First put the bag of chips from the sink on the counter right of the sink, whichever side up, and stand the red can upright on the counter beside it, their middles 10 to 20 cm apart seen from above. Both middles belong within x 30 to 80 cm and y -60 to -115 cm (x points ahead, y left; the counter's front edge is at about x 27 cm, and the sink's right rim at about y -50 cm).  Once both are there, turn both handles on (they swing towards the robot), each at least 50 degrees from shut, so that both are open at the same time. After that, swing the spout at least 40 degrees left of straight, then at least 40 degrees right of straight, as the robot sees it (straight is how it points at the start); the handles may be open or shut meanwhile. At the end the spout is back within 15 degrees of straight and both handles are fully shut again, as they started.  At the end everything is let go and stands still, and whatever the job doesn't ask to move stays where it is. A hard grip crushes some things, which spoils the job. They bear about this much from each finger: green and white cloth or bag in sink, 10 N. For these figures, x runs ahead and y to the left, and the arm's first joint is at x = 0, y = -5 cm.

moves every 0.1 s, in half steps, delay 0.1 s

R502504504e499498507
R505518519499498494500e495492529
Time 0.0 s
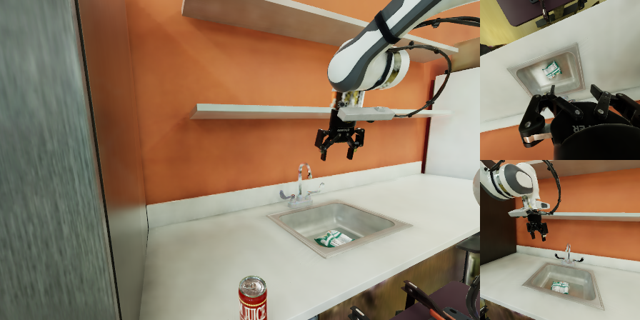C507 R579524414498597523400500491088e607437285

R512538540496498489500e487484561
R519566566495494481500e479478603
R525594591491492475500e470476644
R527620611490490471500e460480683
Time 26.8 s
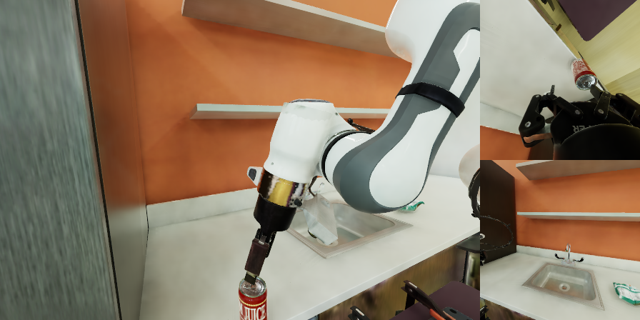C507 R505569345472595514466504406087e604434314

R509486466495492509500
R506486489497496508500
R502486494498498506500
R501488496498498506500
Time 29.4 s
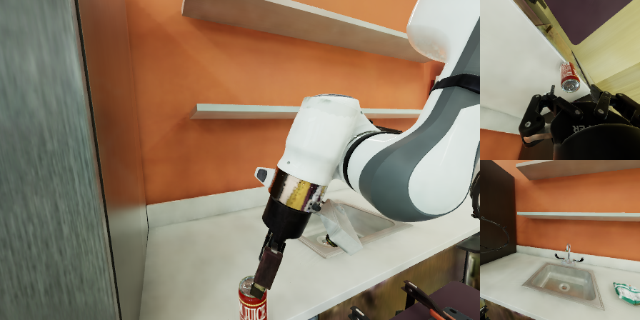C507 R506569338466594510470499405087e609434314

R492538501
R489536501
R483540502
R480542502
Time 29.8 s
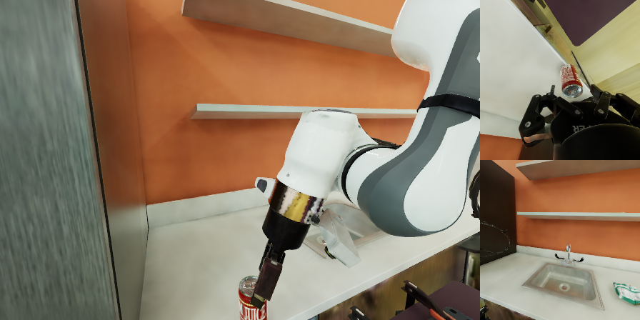C507 R506574338466594509470499405087e601434314

R476548504
R475552503
R479540501
R481528498
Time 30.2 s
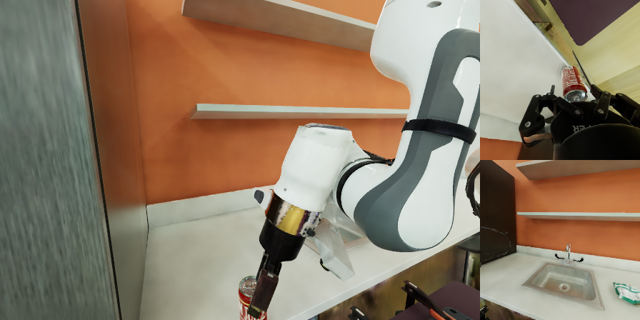C507 R504580339467594510471500404087e591434315

R484514495500500500460
R487504494500500500460
R489500494502502501460
R492498494502502501460
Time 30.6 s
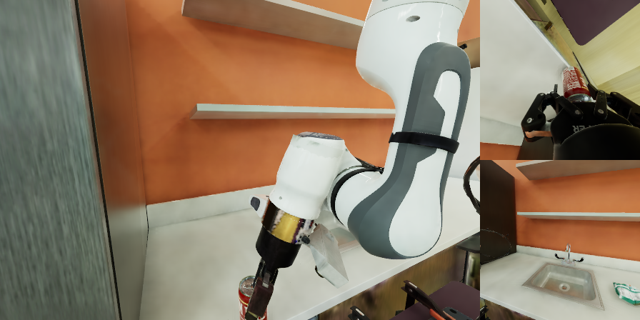C507 R503582340467594509471499404071e585435316

R494498495500502500460
R498500499500500500460e498502512
R498500499500500500460e498502512
R499500502501502498460
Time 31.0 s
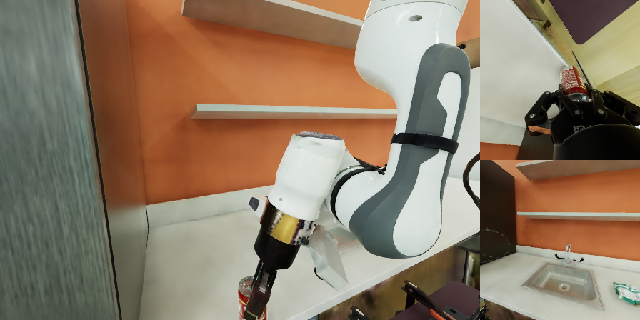C507 R502582338467594509471499404058e585435316

R498500506
R499500504
hold
hold
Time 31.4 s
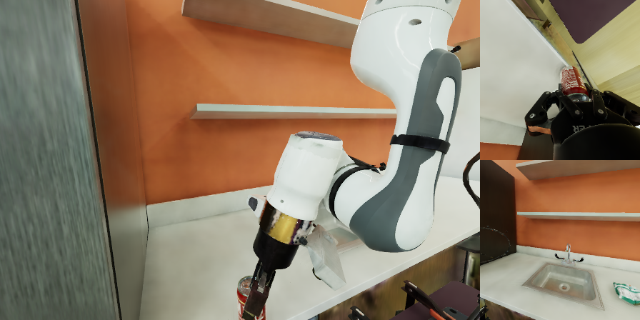C507 R502582339467594510470499405058e585435317

R504476501
R504452501
R517412495
R528374481e716492482
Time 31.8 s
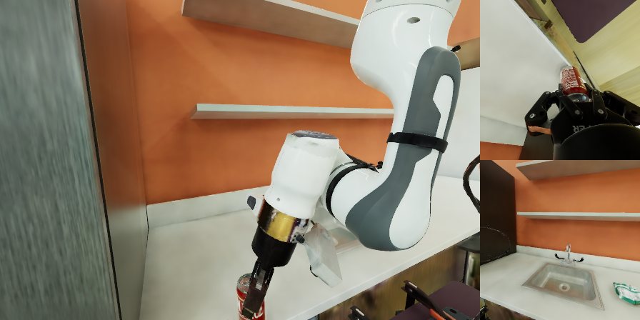C507 R501581341469594511468501405058e588435317

R537364466498494506490
R546372458494494508490
R544414461494494508490
R537452466492494507490
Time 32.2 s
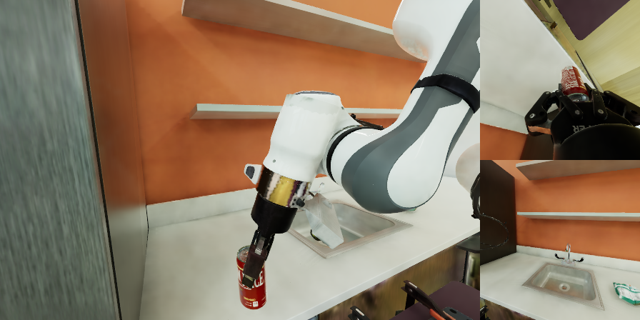C507 R503565341470594514468504405058e608434314

R525480471493494505490
R517494475493494502490
R512498479494496501490
R508496481494496501490
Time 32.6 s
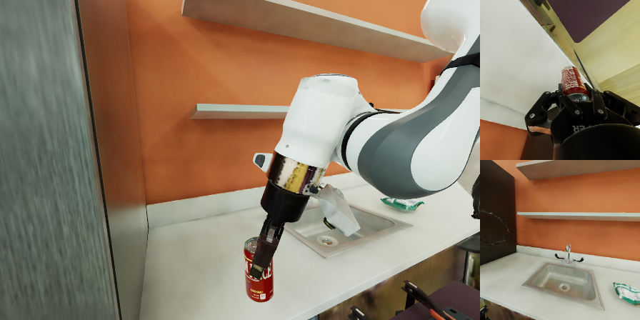C507 R506561340468594512469502405058e619436314

R507494485496496502490
R505494491
R504496495
hold
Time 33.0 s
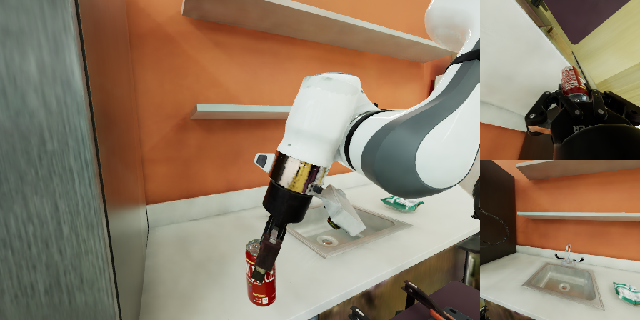C507 R507561338468594510470500405058e621436314

hold
hold
hold
hold
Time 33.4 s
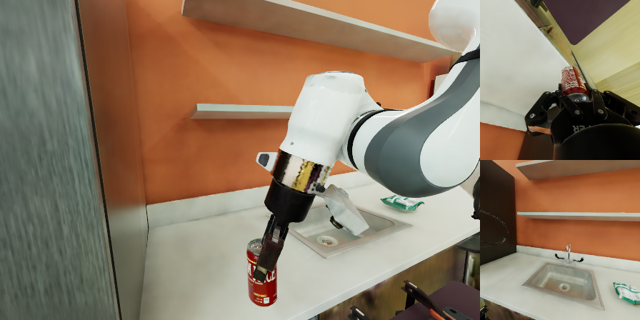C507 R507561337467594510471500404058e622436314

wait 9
R498500503
R496498502
R496498502
R496498502
R497498508e498500499
R497496526500506500490e492498497
